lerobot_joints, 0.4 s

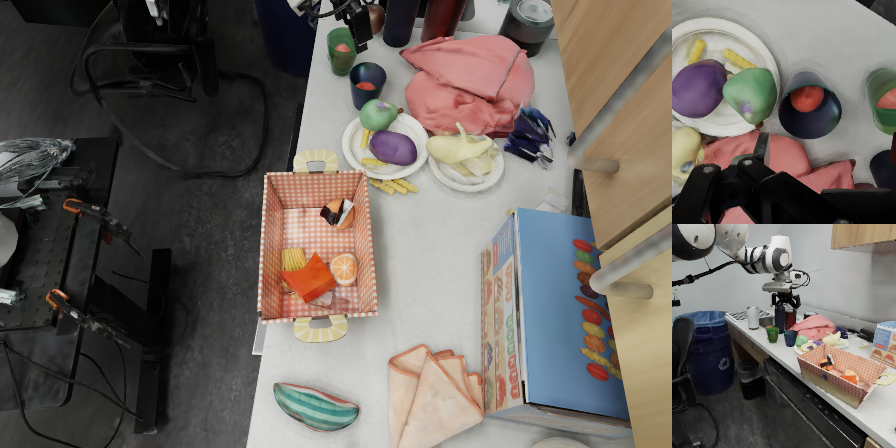R joints 18 37 1 -69 -1 118 2, 747 257 194, 19 7 -98, -31 95 1, 88. Camera 654 -410 749, 6 45 -89, 100 -8 2
{"j1.pos": 17.9, "j2.pos": 37.4, "j3.pos": 1.5, "j4.pos": -69.4, "j5.pos": -1.5, "j6.pos": 118.4, "j7.pos": 2.3, "grip.pos": 100}

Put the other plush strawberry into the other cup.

{"j1.pos": 17.9, "j2.pos": 37.0, "j3.pos": 1.5, "j4.pos": -69.4, "j5.pos": -1.5, "j6.pos": 118.3, "j7.pos": 2.3, "grip.pos": 100}
